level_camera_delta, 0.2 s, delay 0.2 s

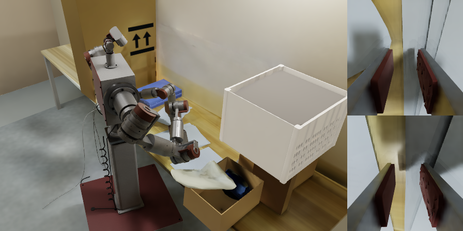R 50 1280 1488, 20 97 -16, -48 24 84, 22. L 2 1274 1750, 6 100 3, 49 0 -87, 21. Camera 1308, 0 56 83, 100 0 0

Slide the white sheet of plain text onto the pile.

R526470497500499517512 L544477575497473503512
